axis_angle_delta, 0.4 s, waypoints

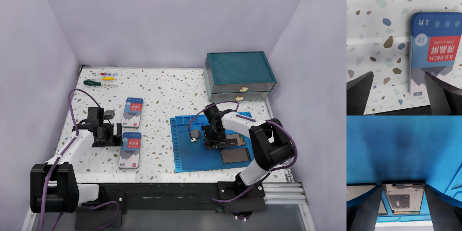R 240 -250 21, 3 2 -100, 100 3 3, 69. L 242 261 65, 35 -16 -92, -8 -99 14, 80. Camera -158 30 957, 51 -6 -86, -8 -100 2

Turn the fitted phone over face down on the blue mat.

right position: -0.9 -0.6 -0.1; rotation: -0.53 0.80 -0.29 2.7; gripper: 5.8
left position: 0.0 0.0 0.0; gripper: 7.9
